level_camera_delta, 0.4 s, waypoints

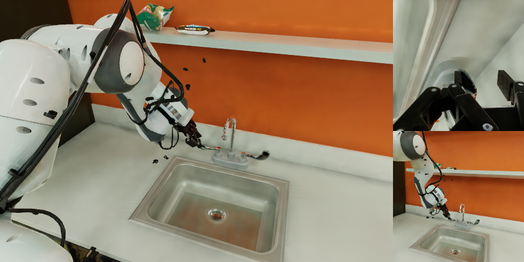R 11 587 873, 51 82 25, -9 -25 97, 50. Camera 786, 0 53 85, 100 0 0

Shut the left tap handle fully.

R500508511500504500499
